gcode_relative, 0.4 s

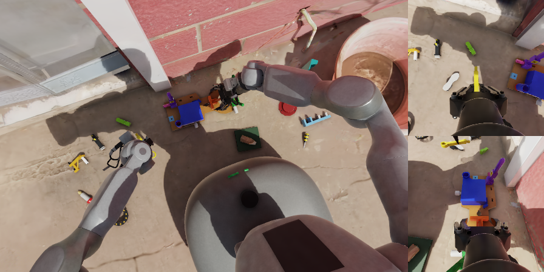R 505 -4 40, 1 50 -87, 100 -1 1, 74. L 415 338 86, 18 11 -98, 36 -93 -4, 13. Camera 312 99 1142, 5 -2 -100, -32 -95 0

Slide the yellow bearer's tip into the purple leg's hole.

T1 G91 G1 X0.0 Y1.6 Z-3.0 A0.0 B0.0 C0.0 S74.0
T2 G91 G1 X15.2 Y-45.5 Z3.4 A-0.9 B0.4 C-6.2 S0.0
